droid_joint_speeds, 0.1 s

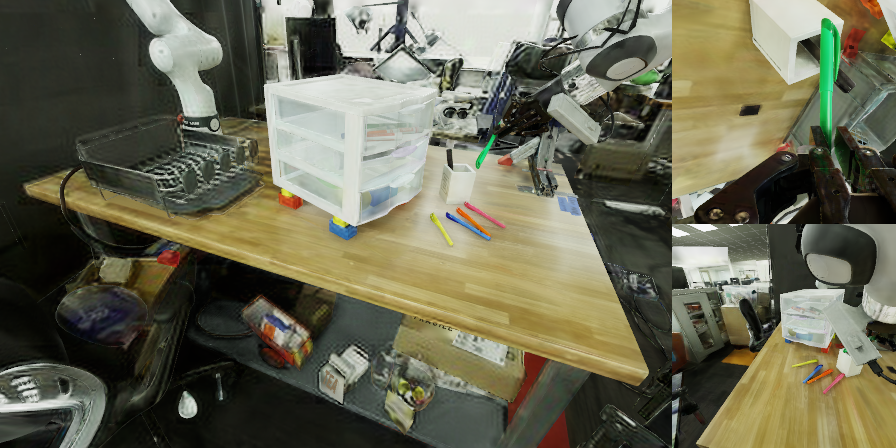R joints -23 31 5 -106 83 160 -63, 713 -219 205, 68 18 -71, 34 78 53, 9. Camera 180 530 445, 74 -39 -54, -46 -89 1

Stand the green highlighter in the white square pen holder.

[-0.01, 0.02, 0.07, 0.09, 0.08, -0.06, -0.77, 1.00]
